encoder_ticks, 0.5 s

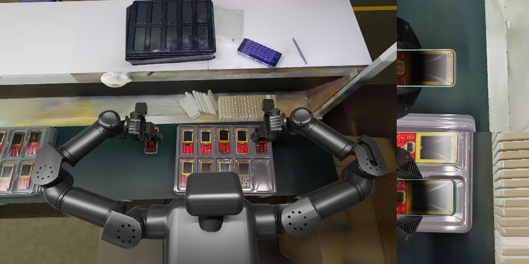R joints -95 -73 102 -114 -163 43 -72, 360 -288 103, 0 0 -100, -3 -100 0, 58. L joints -111 70 -115 -112 167 48 72, 372 261 115, 0 -1 -100, -4 -100 1, 60. Camera 29 32 1144, 35 -1 -94, -3 -100 -1
969,1216,3205,756,194,2542,1230,58,780,2840,734,771,3949,2592,2866,60

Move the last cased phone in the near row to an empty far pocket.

994,1224,3216,763,239,2533,1268,44,780,2840,734,771,3949,2592,2866,43
